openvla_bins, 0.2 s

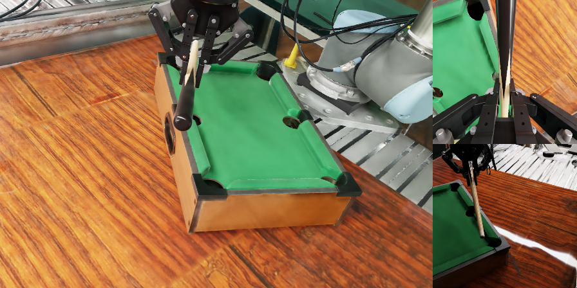R -35 -93 576, -22 75 62, -98 -19 -11, 15. Camera 441, 21 -76 -61

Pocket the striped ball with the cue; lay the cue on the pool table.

133 130 130 132 122 123 0
